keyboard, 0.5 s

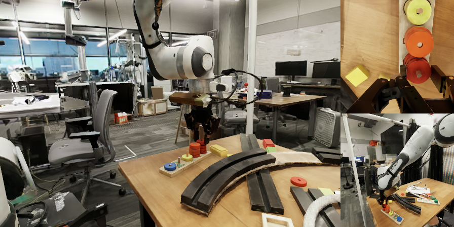R 105 245 697, 1 100 1, -73 0 69, 36. Camera 305, -1 21 98, 100 2 0

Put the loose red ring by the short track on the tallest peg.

> d10 r37 s14 k1 q1 j1 z16
